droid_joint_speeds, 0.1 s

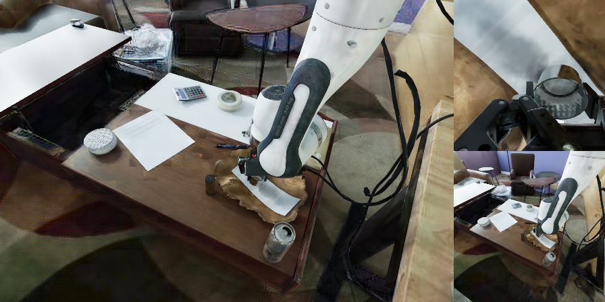R joints 13 73 0 -105 18 179 48, 493 81 45, 1 0 -100, 81 58 0, 52. Camera 327 507 696, 37 -53 -76, -80 -60 3

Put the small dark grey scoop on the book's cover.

[-0.08, -0.31, -0.01, -0.32, -0.01, 0.00, -0.08, 0.86]
